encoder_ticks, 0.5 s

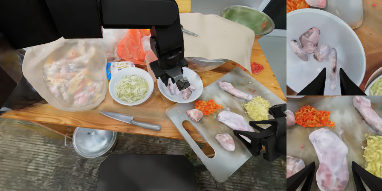R joints 49 56 -10 -134 -44 -6 37, 330 -297 30, 60 28 -75, 42 -91 1, 66. L joints 82 -6 -96 84 19 -70 -19, 490 -67 57, -7 -21 -97, -34 92 -18, 24. Torso joints 120. Base. Camera 218 25 429, 50 0 -87, 1 -100 0
2600,2685,1934,518,1546,1977,2470,66,2983,1976,959,3002,2268,1248,1834,24,120,0,0,2048

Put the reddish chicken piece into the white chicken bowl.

2600,2682,1934,519,1546,1977,2469,66,2983,1976,956,3005,2268,1256,1840,26,120,0,0,2048
